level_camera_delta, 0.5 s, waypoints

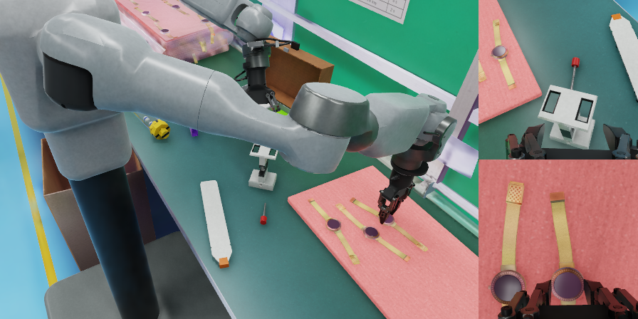R 376 764 660, 0 100 0, 76 0 65, 38. L 59 647 853, 8 81 -57, -100 8 -2, 70. Camera 793, 0 66 76, 100 0 0

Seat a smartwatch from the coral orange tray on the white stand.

R500500499500500500490 L455538533451446493491
